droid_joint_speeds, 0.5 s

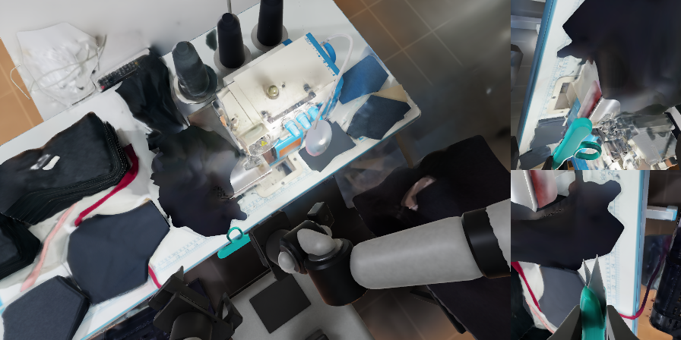R joints -102 43 -110 -124 -123 -37 -7, 332 -62 192, 42 19 -89, -91 9 -41, 13. L joints -111 56 -115 -130 -110 -27 -7, 314 71 234, 45 -29 -84, 87 35 34, 89. Camera 320 -45 842, 18 -12 -98, -56 -83 0

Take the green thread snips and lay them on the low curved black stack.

[-0.17, -0.17, -0.12, 0.08, 0.04, 0.14, 0.04, 0.93, -0.04, -0.04, -0.02, 0.02, -0.21, 0.05, 0.14, 0.01]
